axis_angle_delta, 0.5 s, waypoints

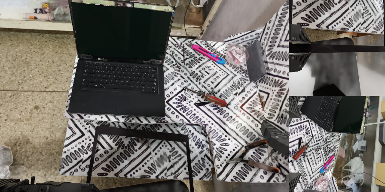R 267 -337 305, 79 22 -57, 26 -96 -1, 108. L 125 106 79, -9 -48 -87, -99 16 2, 21. Camera 156 29 685, 41 -15 -90, -12 -99 11

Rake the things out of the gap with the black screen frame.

left position: 0.4 -0.2 -2.3; rotation: -0.51 -0.86 -0.01 0.7; gripper: 0.0
